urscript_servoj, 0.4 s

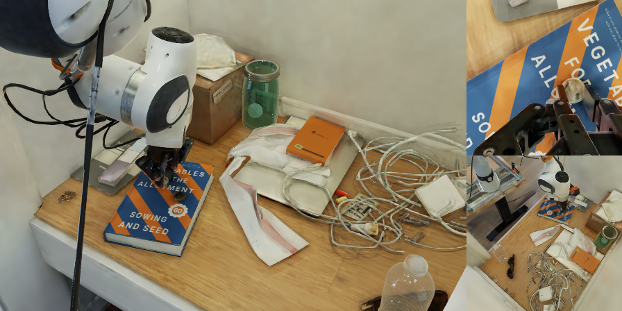R joints 4 33 19 -117 -1 150 113, 548 258 46, -3 18 -98, 100 -4 -3, 24. Camera 116 -314 662, 59 51 -62, 66 -76 0
servoj([0.0662, 0.5799, 0.3254, -2.0467, -0.0152, 2.6161, 1.9726])
rq_move(186)

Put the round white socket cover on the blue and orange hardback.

servoj([0.0650, 0.5704, 0.3270, -2.0570, -0.0112, 2.6187, 1.9778])
rq_move(121)
